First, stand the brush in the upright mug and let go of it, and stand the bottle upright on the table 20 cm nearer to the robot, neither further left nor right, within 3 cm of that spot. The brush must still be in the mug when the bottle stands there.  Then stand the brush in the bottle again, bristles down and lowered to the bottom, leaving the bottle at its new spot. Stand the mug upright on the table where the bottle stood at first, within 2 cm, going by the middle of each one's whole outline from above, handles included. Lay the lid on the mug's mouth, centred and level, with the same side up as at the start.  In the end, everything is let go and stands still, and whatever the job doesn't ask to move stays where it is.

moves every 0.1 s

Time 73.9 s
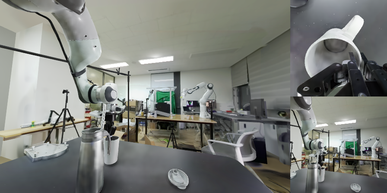C495 R443555399500600499429501570009e433425301

R500499502
R499500502
R499501502
R499501502
hold
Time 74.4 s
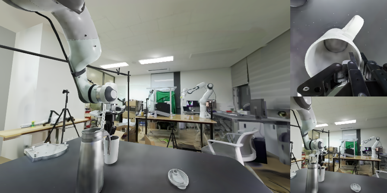C495 R443555400500600499429501571009e433425301

hold
R510494505
R521488510
R535486515
R542487519
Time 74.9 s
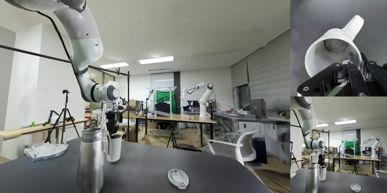C495 R448552402500600501429499571009e435425300

R541491518
R535497518
R527506517
R520512516
R516514514
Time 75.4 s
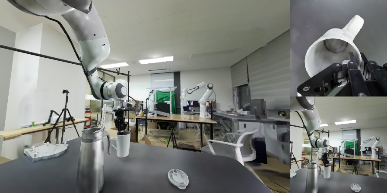C495 R460549405500600502429499571009e438427301

R514514512
R513512511
R511512509
R509512508
R507514506
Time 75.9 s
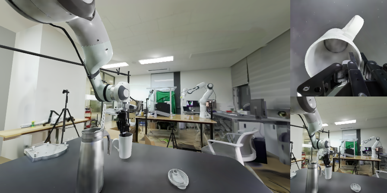C495 R462552407500600502429499570009e440431303

R506513506
R505511505
R505508505
R505506505
R505505505
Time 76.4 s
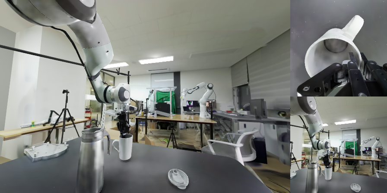C495 R463554407500600501429499570009e440432304

R505505505
R504505505
R503503504
R501502503
hold
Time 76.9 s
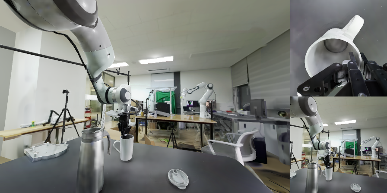C495 R464556409500600500429500571009e441435305

hold
R500498499
R500498498
R501499498
R500499498
R500499498
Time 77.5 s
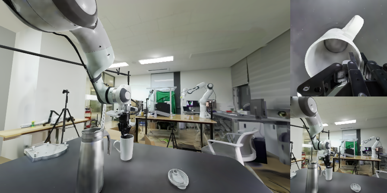C495 R464556409500600500429500570009e440435306

R499499498
R499499498
R499499498
R499502498
R499505498
R499506498
R499509498
R499511498
R500510499
R500508500
R500506501501501500533
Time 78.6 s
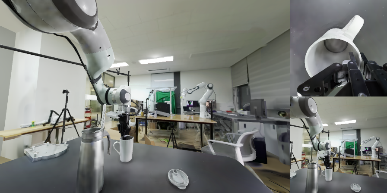C495 R464557408500600499429501570010e440435306

R500504501501501499533
R500504502501501499531
R500504501501501499523
R500504501501501500515
R500504500501501500506
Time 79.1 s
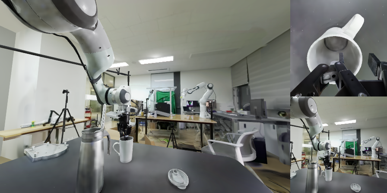C495 R464557408500600499429501570043e440435306

R500505500
R499505499
R499504499
R499503499
hold
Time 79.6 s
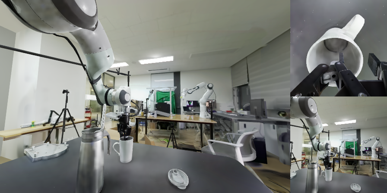C495 R464558408500600500430500571043e440435306

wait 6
R500485501
R500470501
R506454497500501500500
R512441492499503500500
R524451482498506501500
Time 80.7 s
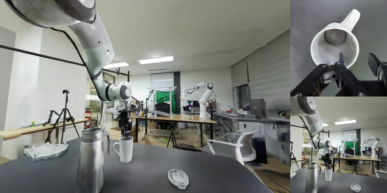C495 R466549410501600502431499572043e440432304

R534465474498509501500
R538482469497510501500
R539497466497511501500
R537505467497511501500
R536508469498511501500
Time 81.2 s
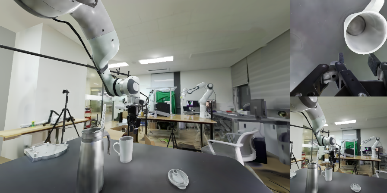C495 R482544401501600500441500581043e444428299

R536510471499511501500
R536511474500511501500
R536512475500511501500
R537514477500511500504
R537516478500511500500
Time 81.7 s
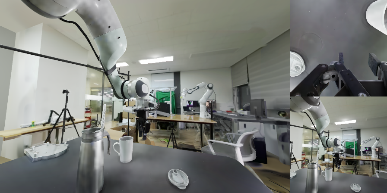C495 R497549391501600500453501588045e448428297

R537518479500511500500
R537520480500511501500
R537520481500511501500
R538519482501511501500
R539519483501511500500
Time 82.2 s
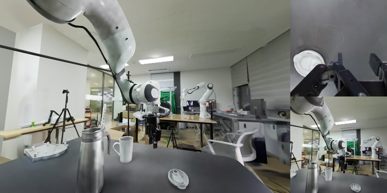C495 R511556382500600499466501594047e454431296

R540519485501510500500
R540519486500510500500
R539518488500510500500
R536517490500509500500
R531515494501508501500
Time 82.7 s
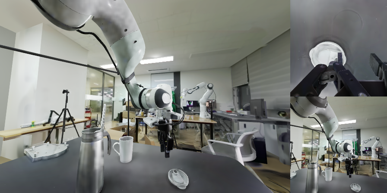C495 R525562374501600499479501598047e459435296

R526512496501507501500
R521510499501505500500
R515507501500504500500
R512506503
R511505503500502500500
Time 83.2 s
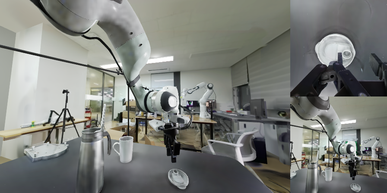C495 R532565371501600499485501599047e462439296

R511505502500502501500
R511505501500502501500
R511505500500503501500
R511505500
R508504501
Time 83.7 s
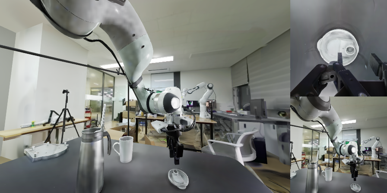C495 R535567370501600500488500599047e464440296

R505503503
R503502504
R502501504
R502501504
R501501503
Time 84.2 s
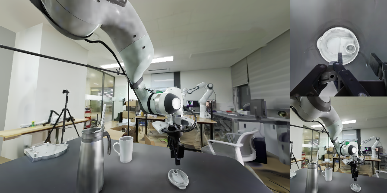C495 R536567370501600500488500599047e464441296

R501501503
hold
hold
hold
hold
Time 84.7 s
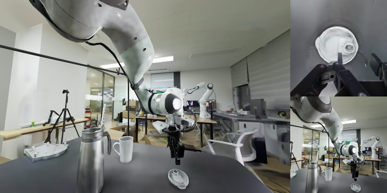C495 R536567371500600499488501599047e465443296

hold
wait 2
R499509498
R499518498
R499519498
R500521499
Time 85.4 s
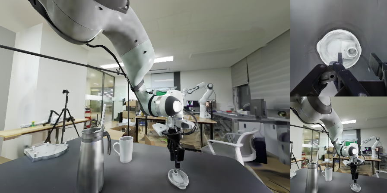C495 R535571369499600498488502599047e465444297

R502519501
R503517503
R503514504503500498500
R503510504503500498500
R503509504502499498500
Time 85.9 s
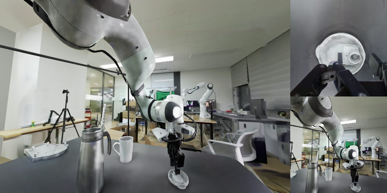C495 R535576369499600498489502599047e466447297

R503509504
R503510505
R503511505
R504509505502499498500
R503506505502499498500
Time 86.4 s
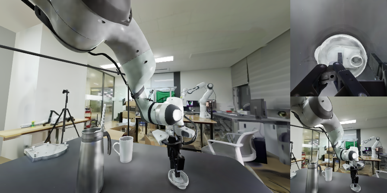C495 R535579369498600498489502599047e466449298

R503503505503499498500
R503501505503499498500
R503501504
R502501503
R501501502
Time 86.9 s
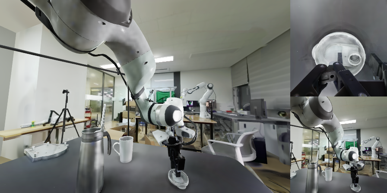C495 R536580370500600499489501599047e466450298

hold
hold
R498500499
R498500498
R498499498
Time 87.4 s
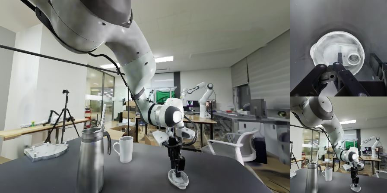C495 R536580370500600500488500599047e467450298

R498499498
R498498499
R498498499
R498498499
R498498499499500501460
R499498499499500501460
R499499499499500501460
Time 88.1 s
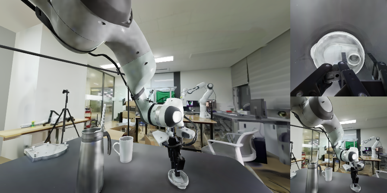C495 R536580370500600500488500599032e467450298

R499499498499500501466
R499499498499500501471
R499499498499500501471
R499499499499500501471
hold
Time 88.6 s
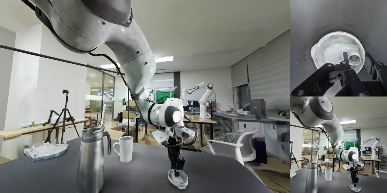C495 R535580370500600500488500599029e467450298

hold
hold
R502500501
R502490501
R502480501
R502480501
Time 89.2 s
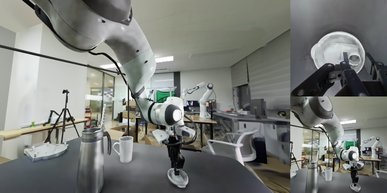C495 R536578370499600500488500599029e466449298

R501484501
R500492499
R499499498
R498502497
R499502497
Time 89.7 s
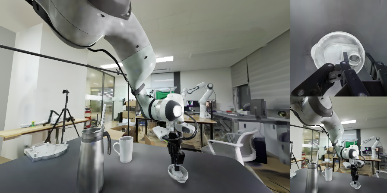C495 R536575370499600500488500599029e466447297

R499501498
hold
hold
hold
R501499501
hold
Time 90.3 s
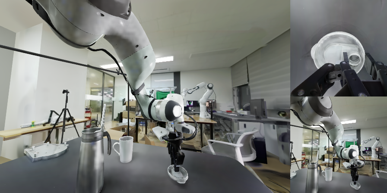C495 R535575370499600499488501599029e466447297

hold
hold
hold
hold
hold
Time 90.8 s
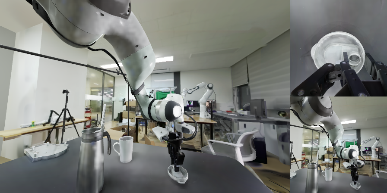C495 R535575370499600500488500599029e466446297

hold
R492491505
R484482510
R475473515
R469466516
R466463515
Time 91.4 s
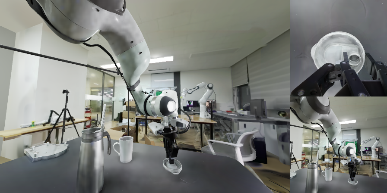C495 R530568375500600501485499599029e462442298

R465463513499503500490
R464464511498503501490
R464466511497503501490
R463468511497503501490
R464470512497503501490
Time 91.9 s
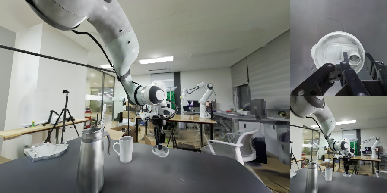C495 R517556383501600502485498599029e454433298

R463472513497503501490
R463474514497503501490
R462476515497503500490
R461478516497503500490
R461480516497503500490
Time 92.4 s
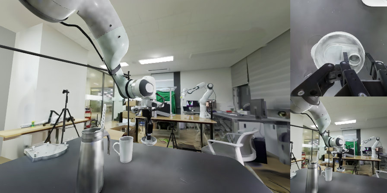C495 R502547391500600502485498599029e447428298

R461482517497503500490
R462484517497503500490
R462486518497503500490
R475490512497503499490
R478492512497503499490
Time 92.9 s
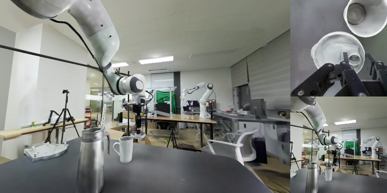C495 R487542399499600502486498599029e441426299

R481494511497503499490
R483495512497502499490
R484495512497502499490
R487495512498502499490
R490495510498503499490
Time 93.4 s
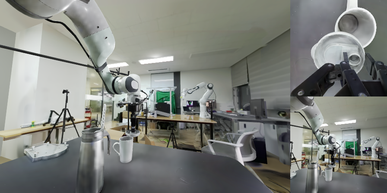C495 R479541402499600502486498599029e438426300

R493496509497503499490
R495496508497502499490
R495497508497502499490
R496497508498502499490
R495498509498502499490
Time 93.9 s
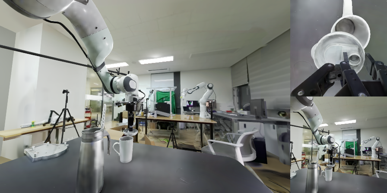C495 R476540404499600502486498599029e436426301

R497499508498502499490
R499499507497503499490
R501499505497503499490
R503499505497502499490
R504500505498502499490
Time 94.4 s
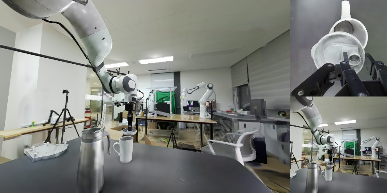C495 R475540404499600502486498599029e436426301

R504500505498502499490
R504501505
R504501505
R504502504
R503501503
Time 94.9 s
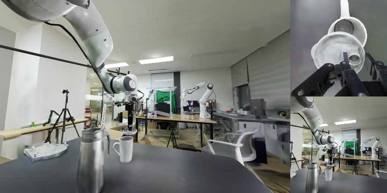C495 R475540405500600500488500599029e436427302

R502500501
hold
hold
R498499499
R498499499
R499499499
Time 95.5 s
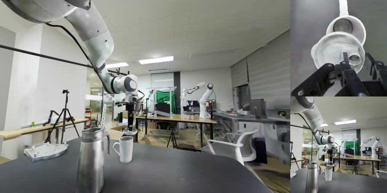C495 R476540406500600500488500599029e437428302

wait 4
R491503502
R483506505
R479508506
R481513506
R487516504
R493517503
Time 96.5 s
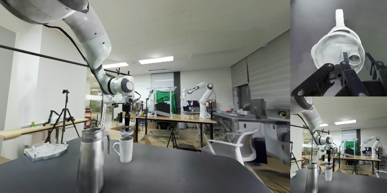C495 R469542407499600499487501599029e435429303

R497516503
R500515504
R501514505
R501513506
R501513506
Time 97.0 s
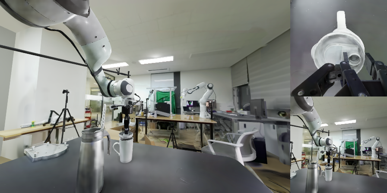C495 R469546407499600498487502599029e435430304

R501512506
R500510506
R500507506
R500505506
R500505506
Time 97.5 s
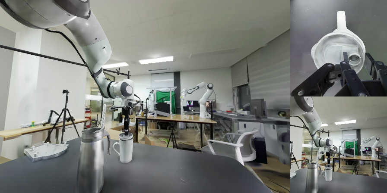C495 R469547407499600498487502599029e435431305

R501504506
R500504505
R500504503
R500502501
hold
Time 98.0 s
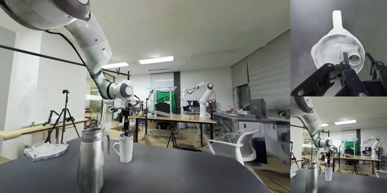C495 R469549408500600500488500599029e435432305

hold
hold
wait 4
R501499499500500500514
R500499499500500500511
R500499499500500500511
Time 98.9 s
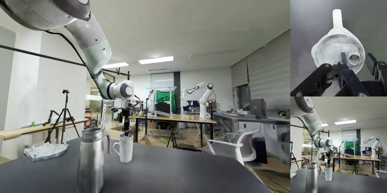C495 R469549408500600500488500599038e435432305

hold
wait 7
R499490499
R499480499
R499468499499500500508
R498459497499500501508
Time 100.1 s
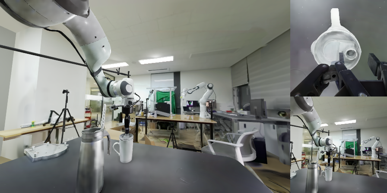C495 R469544409501600502488499599045e434429304

R498444495498500501523
R498433495498500501517
R498445495498500501517
R498461497498500501508
R499482497
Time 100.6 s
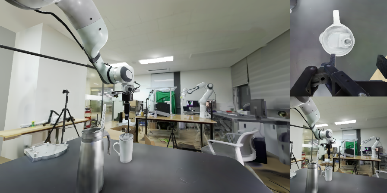C495 R469523409500600502488498599068e433422298

R499497498
R500504499
R500504500
R500504500
R500504500
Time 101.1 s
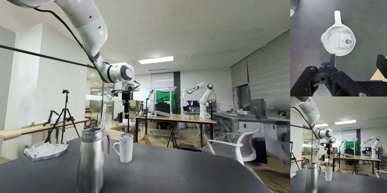C495 R469523408500600501488499599068e433421298

R500504502
R501503503
R501501504
R501500504
R501499503
